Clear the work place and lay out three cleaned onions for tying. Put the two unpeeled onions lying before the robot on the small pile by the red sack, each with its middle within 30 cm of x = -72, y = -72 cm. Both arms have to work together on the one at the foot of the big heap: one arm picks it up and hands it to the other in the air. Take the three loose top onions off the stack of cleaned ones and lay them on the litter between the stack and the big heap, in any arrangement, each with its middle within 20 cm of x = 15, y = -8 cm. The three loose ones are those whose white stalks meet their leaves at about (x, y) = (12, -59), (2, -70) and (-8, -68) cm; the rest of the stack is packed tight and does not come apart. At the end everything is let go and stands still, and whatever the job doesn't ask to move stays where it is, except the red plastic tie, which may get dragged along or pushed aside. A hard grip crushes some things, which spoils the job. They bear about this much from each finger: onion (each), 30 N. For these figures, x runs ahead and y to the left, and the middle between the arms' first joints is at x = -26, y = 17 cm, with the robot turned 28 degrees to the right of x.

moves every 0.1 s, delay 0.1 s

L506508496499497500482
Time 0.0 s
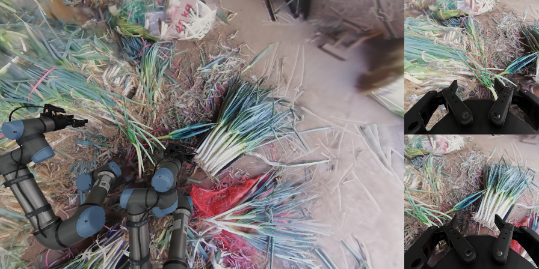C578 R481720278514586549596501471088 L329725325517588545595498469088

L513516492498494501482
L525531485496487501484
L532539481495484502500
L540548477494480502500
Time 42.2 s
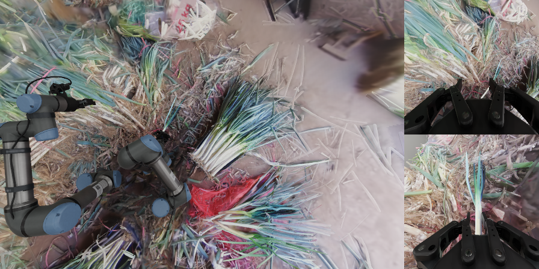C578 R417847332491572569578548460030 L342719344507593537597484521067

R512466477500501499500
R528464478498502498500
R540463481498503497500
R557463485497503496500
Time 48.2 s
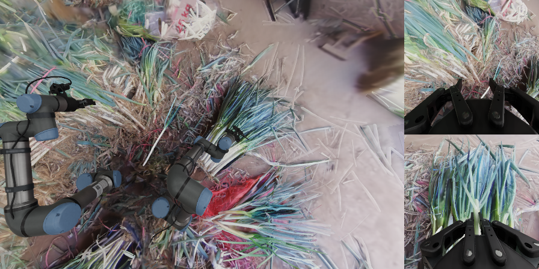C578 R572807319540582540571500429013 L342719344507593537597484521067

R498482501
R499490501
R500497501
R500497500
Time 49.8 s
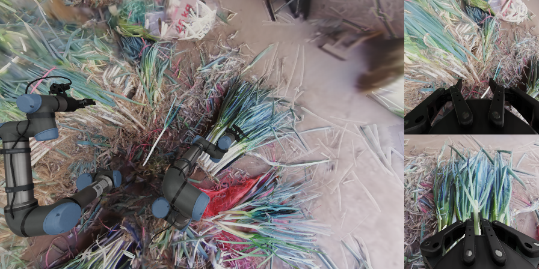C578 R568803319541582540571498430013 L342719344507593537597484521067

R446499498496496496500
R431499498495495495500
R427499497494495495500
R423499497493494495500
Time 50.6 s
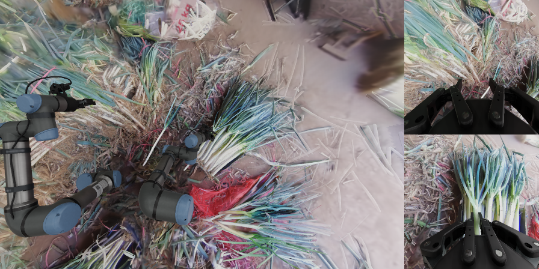C578 R518802317546582534579480442013 L342719344507593537597484521067

R423505496494494495500
R424510496494494495500
R425515497494495495500
R427523497495496496500
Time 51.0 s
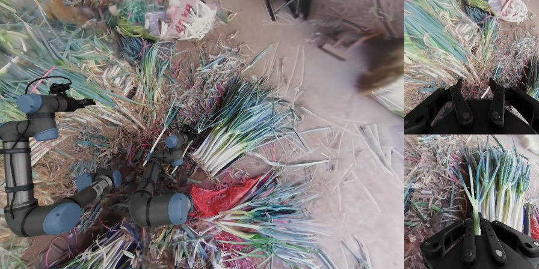C578 R490805316549581532581471449013 L342719344507593537597484521067

R428528496495496496500
R434535495496496497500
R437539495496497497500
R444545496497498498500
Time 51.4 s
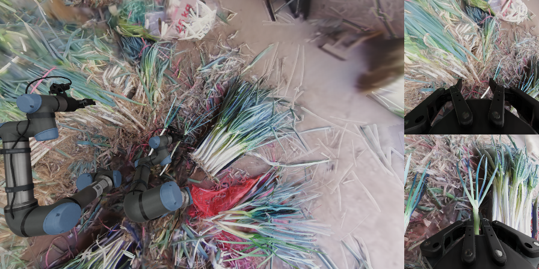C578 R465816315550581530582466455013 L342719344507593537597484521067

R446549496497498498500
R452555496498498498500
R455557496
R462556496
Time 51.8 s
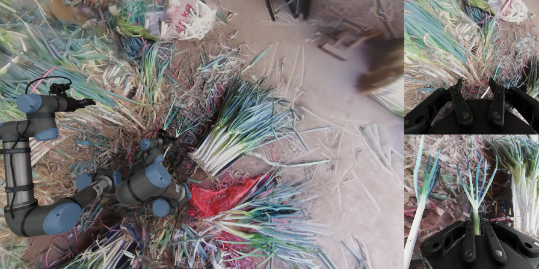C578 R447835313551581529582463457013 L342719344507593537597484521067

R466554497
R476541498
R483531498
R492515499
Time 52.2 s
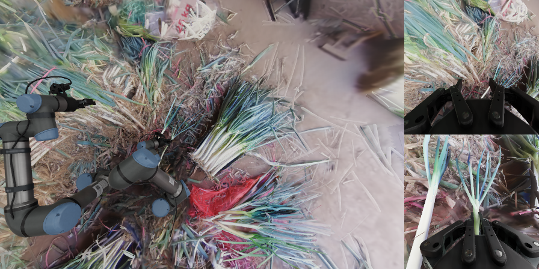C578 R436851313552580529582463457013 L342719344507593537597484521067

R496508499
R500501499499500500515
R501501499499500500515
R500501499499500500514
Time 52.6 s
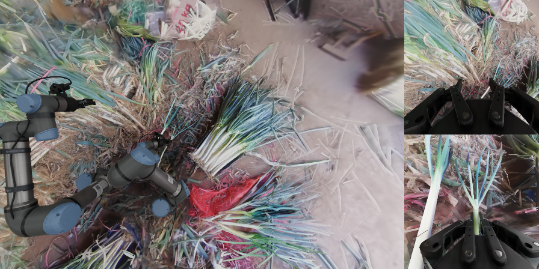C578 R436852312552581529582463458027 L342719344507593537597484521067

hold
hold
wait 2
R498489499
R496477498
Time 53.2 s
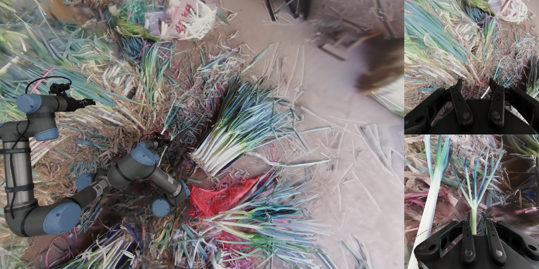C578 R436852312552581528582462458028 L342719344507593537597484521067

R495459496
R497451494
R512446495500502503526
R527448496500504504526
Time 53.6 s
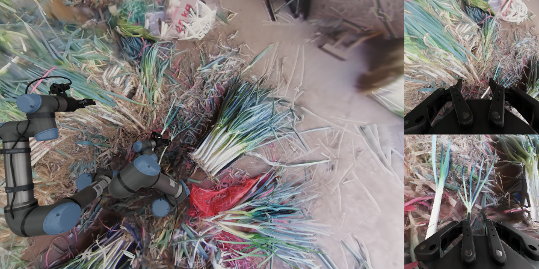C578 R435835311551581528582463457028 L342719344507593537597484521067

R552453497499506507525
R564457497499507507511
R574461497499507508500
R573462498499507508500
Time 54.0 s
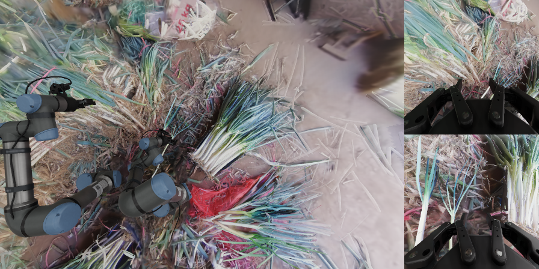C578 R456819310546586523582469451054 L342719344507593537597484521067

R574466498499507509500
R576469498498508509500
R578476496498508509500
R580480496499508508500
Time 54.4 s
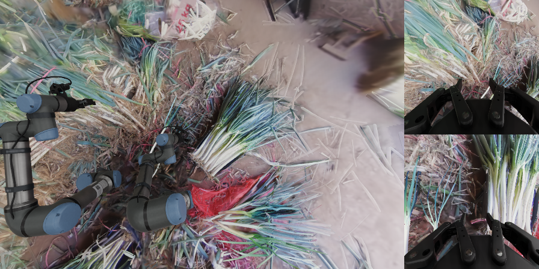C578 R484808309538591517580477444054 L342719344507593537597484521067

R581486495499508508500
R582490495499508508500
R582495495498507509500
R582498494499507509500
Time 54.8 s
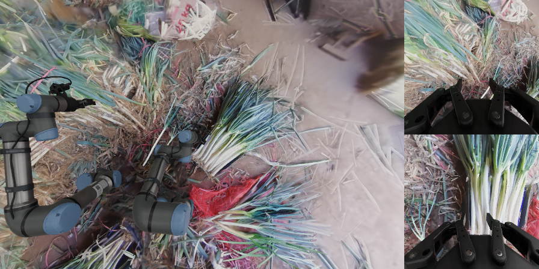C578 R513804307530595513576485436054 L342719344507593537597484521067

R582501494498507509500
R582502493498508508500
R582504493498507508500
R581505493499507508500
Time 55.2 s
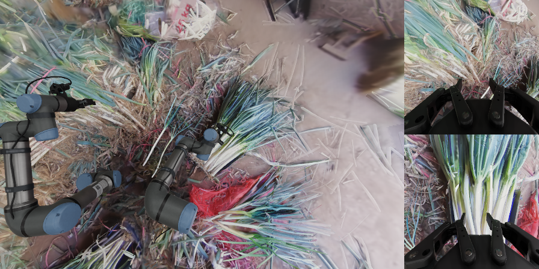C578 R543804305521597508571491430054 L342719344507593537597484521067

R582506494499507509500
R582506494498508509500
R576506494498507508500
R569505494499506507500
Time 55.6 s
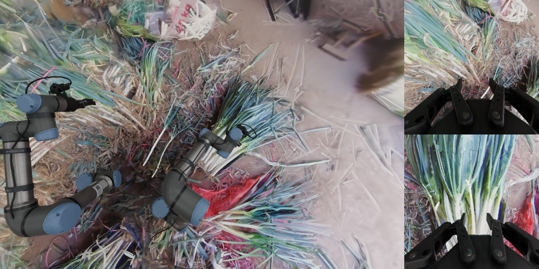C578 R573806303510599505564497423054 L342719344507593537597484521067

R551505495499505505500
R538504496499504504500
R517503498
R508501499
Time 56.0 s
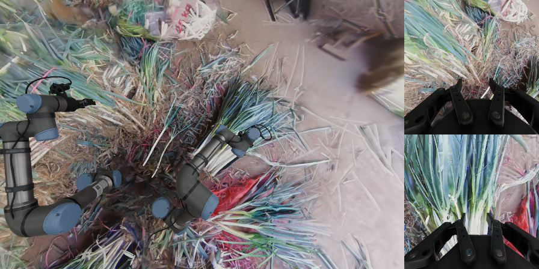C578 R588807302505600504560500420054 L342719344507593537597484521067

hold
hold
R500510500
R501519501
R502530501
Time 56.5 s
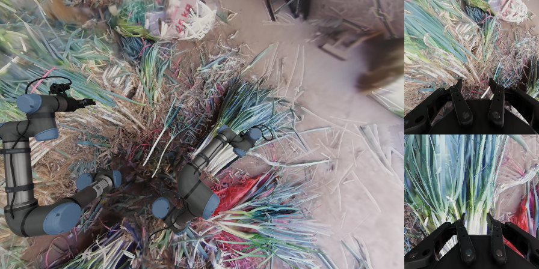C578 R588810302505600504560500420054 L342719344507593537597484521067

R502535501501499500500
R502537501
R502536501
R502528501
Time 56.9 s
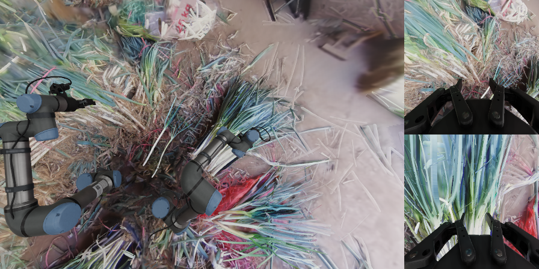C578 R589822303505600505561501421054 L342719344507593537597484521067

R501521500
R501514500
R501513499
R501508499
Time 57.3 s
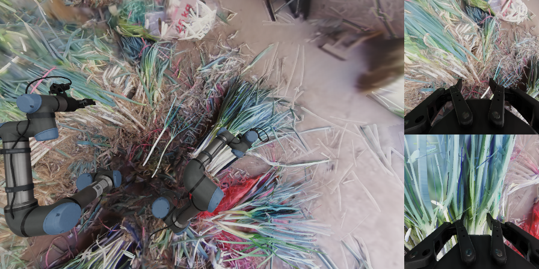C578 R589828303505600505561501421054 L342719344507593537597484521067

R500504499
hold
hold
R500501500500500500486
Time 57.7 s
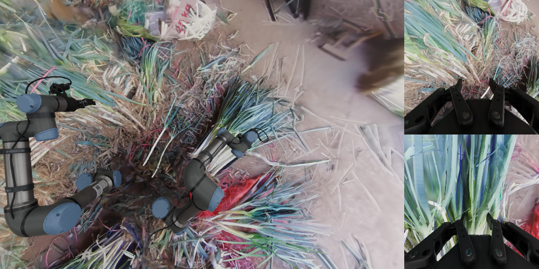C578 R589829303505600505561501421053 L342719344507593537597484521067

R500502500500500500486
R500502500500500500487
hold
hold
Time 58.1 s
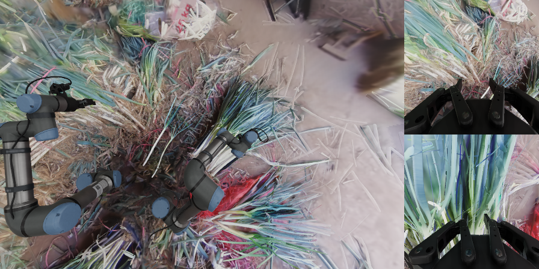C578 R589829303505600505561501421040 L342719344507593537597484521067

hold
R498492500
R497482500
R495465500
R495452501
R494445502
R494446502
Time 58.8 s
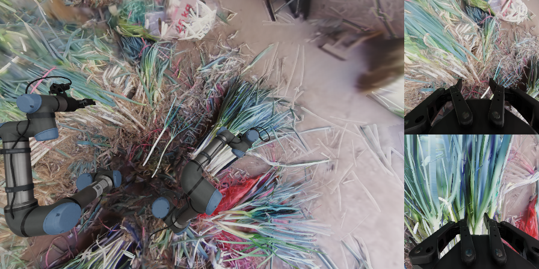C578 R587816302505600504561501421040 L342719344507593537597484521067

R495455502
R496463501
R498479501
R500488501
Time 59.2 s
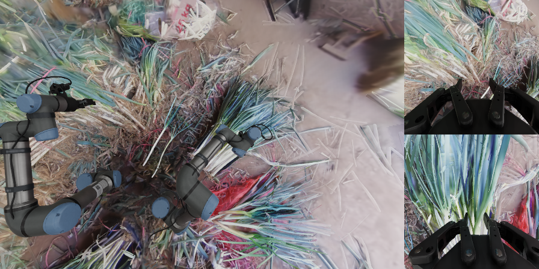C578 R585803303505600504561501421040 L342719344507593537597484521067

R501496501
R500497501
R500497501
R500497501
R500497501
R500498500
hold
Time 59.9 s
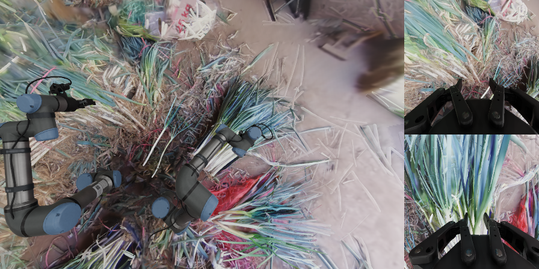C578 R585802303505600505561501421040 L342719344507593537597484521067

hold
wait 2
R489500503500499500500
R477499506500497500500
R455499512499494501500
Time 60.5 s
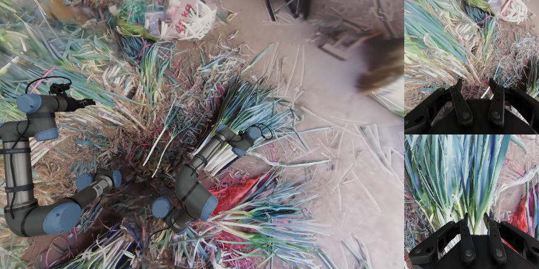C578 R582802304505600505562501422040 L342719344507593537597484521067

R442499515499493501500
R428499519499491501500
R424498519500491501500
R421498520499490501500
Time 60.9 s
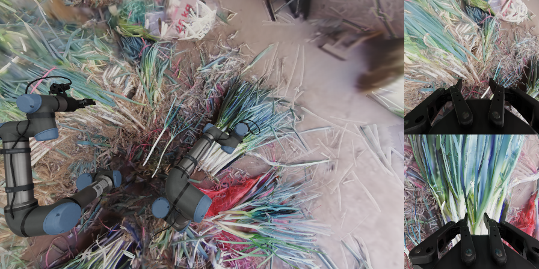C578 R558802310503600504570501429040 L342719344507593537597484521067

R421498520499490501500
R421499521499490501500
R421499521500490501500
R421499521500490501500
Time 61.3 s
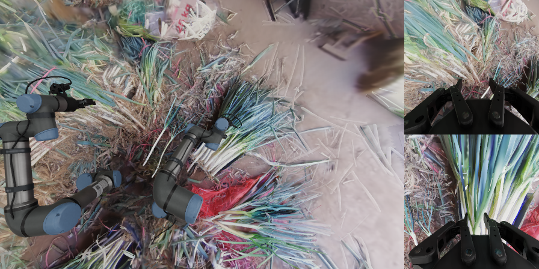C578 R530801317502600503578501438040 L342719344507593537597484521067

R420498520499490501500
R420498520499490502500
R420499520499490502500
R420500520499490502500
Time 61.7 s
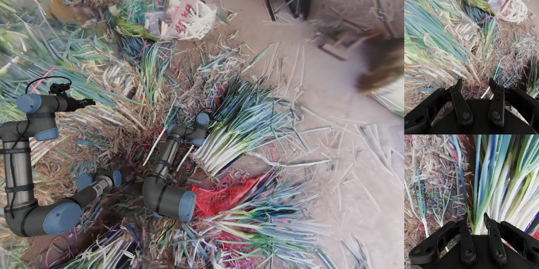C578 R501800325499600503586502448040 L342719344507593537597484521067

R420499520499490501500
R420501520499490501500
R421504520499490501500
R421511520499491501500
